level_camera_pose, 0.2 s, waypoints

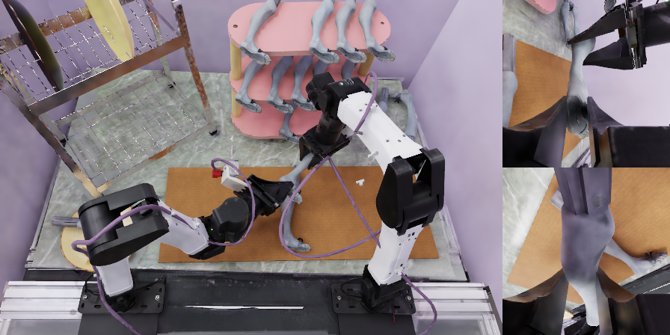R 171 800 505, 0 100 6, 57 5 -82, 29. L 104 792 425, 57 5 82, 32 -93 -17, 22. Camera 944, 2 86 52, 100 -3 0
R543700376500600506557505418029 L526698356557505582532407483022

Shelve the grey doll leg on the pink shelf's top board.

R543700376500600505557505418000 L526698357557505582532407483000
